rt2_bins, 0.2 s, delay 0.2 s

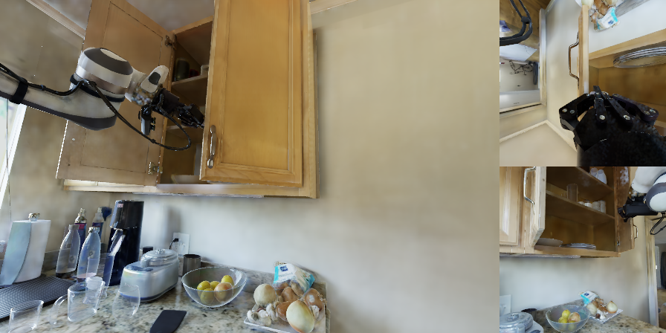R 489 -34 672, 75 -57 -34, 61 79 1, 0. Camera 8 -420 446, 88 44 17, 44 -90 4

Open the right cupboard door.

0 118 115 128 131 130 134 255
